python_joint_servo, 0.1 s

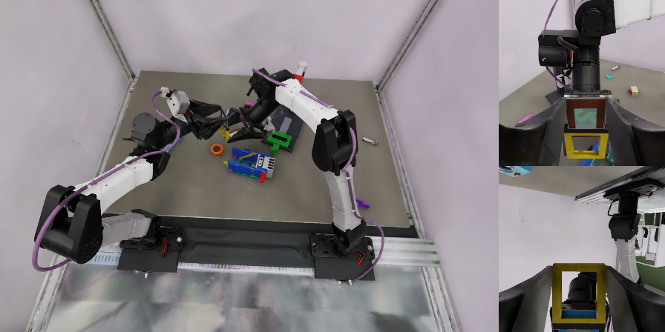R joints 34 128 119 -73 -47 97, 303 76 192, -34 67 -66, -87 -48 -3, 56. L joints -17 64 30 52 42 -11, 291 92 302, 48 -85 22, -87 -49 -2, 43. Camera -192 -1 869, 49 1 -87, 4 -100 2
right.servo_j([0.595, 2.229, 2.072, -1.272, -0.823, 1.696])
right.gripper.move(0.056)
left.servo_j([-0.305, 1.124, 0.529, 0.906, 0.732, -0.185])
left.gripper.move(0.043)

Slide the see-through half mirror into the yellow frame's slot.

right.servo_j([0.596, 2.236, 2.085, -1.294, -0.828, 1.695])
right.gripper.move(0.043)
left.servo_j([-0.302, 1.144, 0.469, 0.996, 0.737, -0.173])
left.gripper.move(0.030)
